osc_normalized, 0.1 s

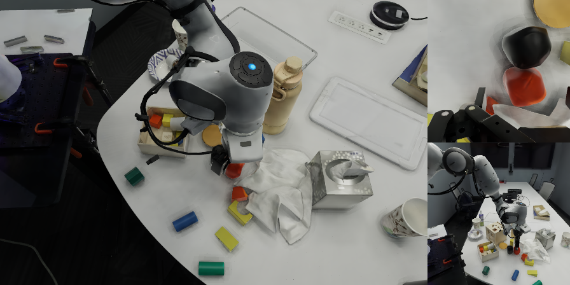R 601 -189 80, -3 -1 -100, 67 74 -2, 88. Camera 538 -476 745, 2 45 -89, 100 -5 0

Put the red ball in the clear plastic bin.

[0.002, -0.001, 0.003, 0.000, 0.000, 0.000, -1.00]
